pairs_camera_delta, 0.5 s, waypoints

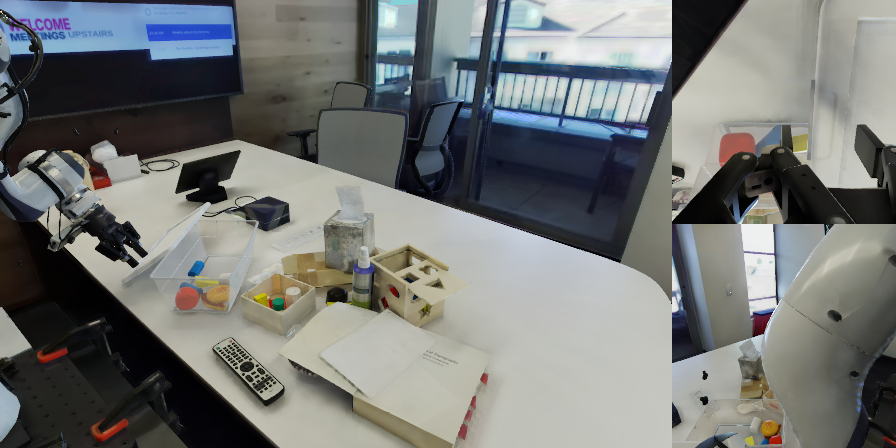R -533 93 1111, 60 73 32, 4 -42 91, 50. Camera 649, -1 -90 -43

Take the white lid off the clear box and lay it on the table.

position x=+6 y=+11 z=+10 rotation rx=+0.7 ry=-1.1 rz=+1.4 grip=-1
